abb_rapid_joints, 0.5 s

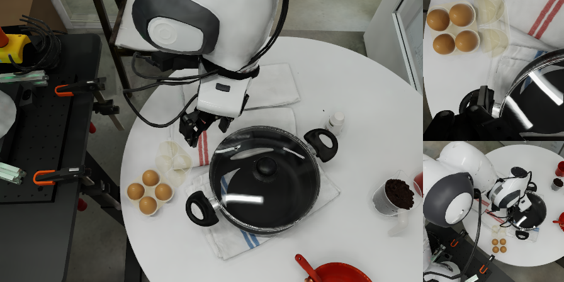R joints 24 28 -25 -135 10 149 49, 448 -50 209, -21 -10 -97, 83 52 -23, 73. Camera 451 -351 765, 0 46 -89, 100 -6 -2
MoveAbsJ [24.0,28.2,-25.4,-135.2,10.0,149.1,49.4], vmax, fine, tool0;
g_MoveTo 72.8;

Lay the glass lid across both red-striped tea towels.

MoveAbsJ [14.2,32.4,-19.9,-126.7,17.5,152.8,42.2], vmax, fine, tool0;
g_MoveTo 72.5;
